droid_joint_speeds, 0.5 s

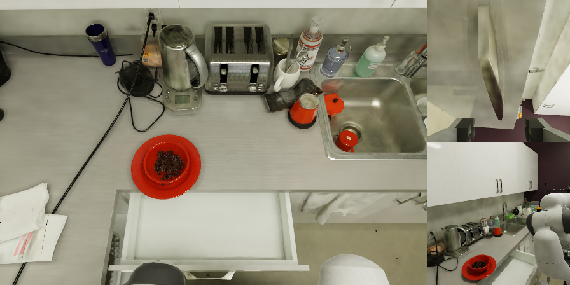R joints 85 85 11 -94 -45 88 142, 62 257 111, 64 -76 -11, 7 -8 99, 44. Camera 90 212 1141, 45 1 -89, 0 -100 -1

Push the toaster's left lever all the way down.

[-0.16, -0.78, 0.09, -0.82, -0.16, 0.31, 0.03, 0.51]
